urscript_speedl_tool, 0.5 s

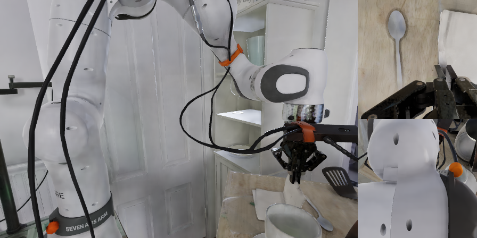R 317 286 459, 0 100 -1, -97 0 26, 8. Camera 390, -1 21 98, 100 4 0

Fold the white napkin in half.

speedl(in_tool([0.000, 0.136, 0.030, 0.00, 0.00, 0.00]), a=5)
rq_move(255)
